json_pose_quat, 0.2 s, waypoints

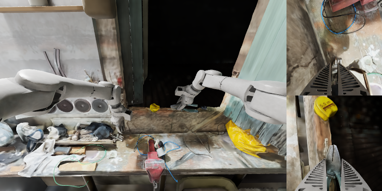R 809 -246 186, 46 19 -87, 89 -16 43, 45. L 653 180 89, 12 -4 -99, -94 30 -12, 18. Base. Camera 58 24 700, 88 0 -48, 0 -100 -1
{"right": {"position": [0.809, -0.246, 0.186], "rotation": [0.083, 0.723, 0.642, 0.242], "gripper": 0.045}, "left": {"position": [0.653, 0.180, 0.089], "rotation": [0.036, -0.588, 0.807, -0.049], "gripper": 0.018}, "base": [0.000, 0.000, 0.000]}

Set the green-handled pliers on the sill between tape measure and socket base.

{"right": {"position": [0.809, -0.247, 0.186], "rotation": [0.082, 0.723, 0.642, 0.243], "gripper": 0.000}, "left": {"rotation": [0.036, -0.587, 0.807, -0.049]}}
